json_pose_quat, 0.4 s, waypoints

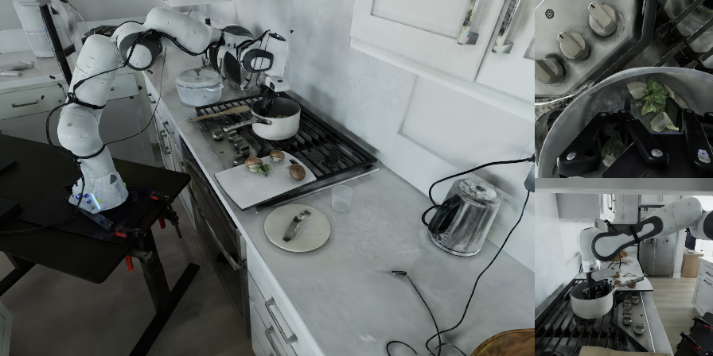R 498 449 84, -15 -1 -99, -9 100 1, 48. Camera 905 -755 744, -25 76 -61, 95 31 0
{"arm": {"position": [0.498, 0.449, 0.084], "rotation": [0.078, 0.044, -0.996, -0.001], "gripper": 0.048}}

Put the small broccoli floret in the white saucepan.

{"arm": {"position": [0.503, 0.447, 0.111], "rotation": [0.076, 0.043, -0.996, 0.003], "gripper": 0.047}}
